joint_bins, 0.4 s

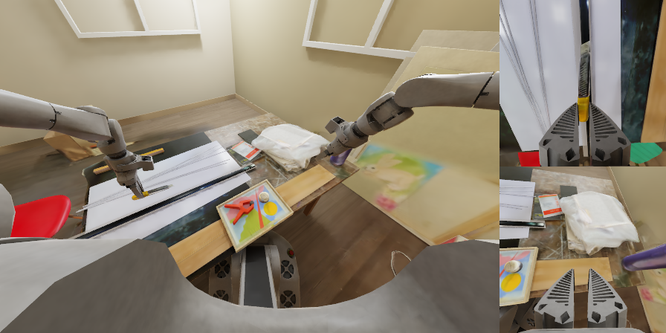R joints 45 -75 -128 -111 94 -50 -12, 425 -326 231, 43 9 -90, 47 -87 14, 35. L joints -50 65 160 -89 -36 35 -46, 276 548 126, -6 15 -99, -88 -47 -2, 24. Base. Head 0 45. Camera -113 26 708, 70 0 -71, 1 -100 0

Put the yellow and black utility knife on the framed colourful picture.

128 128 128 128 128 128 128 77 80 141 128 62 136 190 115 0 128 128 128 128 128
